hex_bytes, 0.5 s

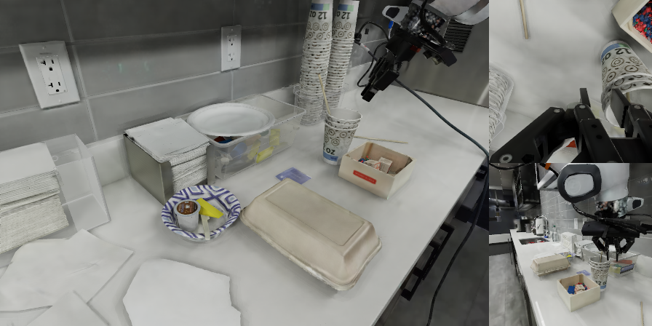R 338 244 755, -37 93 8, -20 0 -98, 28. Camera 422, 2 53 85, 100 -4 0

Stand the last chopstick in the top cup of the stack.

A5C487AD2846DFE7FCAF3
